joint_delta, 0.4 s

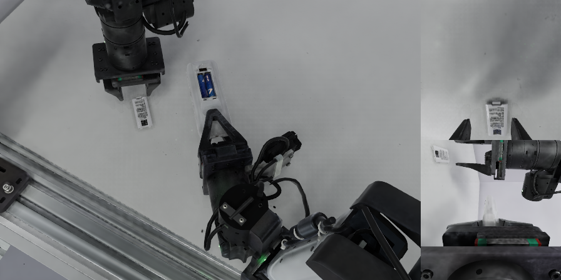R joints 77 133 55 77 37 90, 214 83 96, 77 64 -1, 1 0 100, 22. L joints -34 99 59 -51 1 -74, 233 244 37, -4 2 -100, 64 -77 -4, 38. Camera -101 -81 703, 42 23 -88, 49 -87 1

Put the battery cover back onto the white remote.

R500500500500500500478 L497493494519499496501
